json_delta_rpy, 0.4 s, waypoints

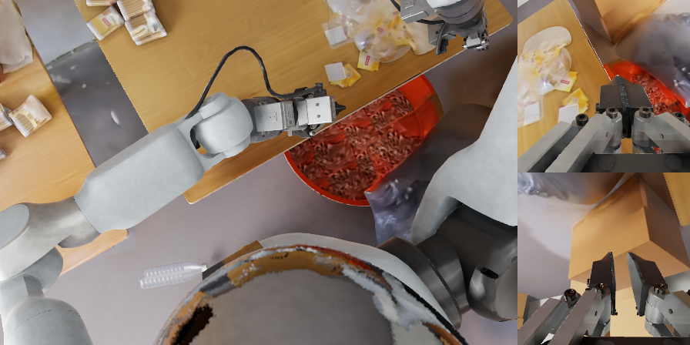R 250 -637 153, -31 -53 -79, 85 -53 3, 14. L 284 -314 145, -14 -82 -55, -88 36 -32, 2. Camera 93 -12 1006, 18 -10 -98, -50 -87 0

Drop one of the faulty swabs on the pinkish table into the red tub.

{"left": {"position": {"x": -77.0, "y": -76.7, "z": 32.3}, "rotation": {"roll": -6.7, "pitch": 0.4, "yaw": -4.7}, "grip": 0.00}}
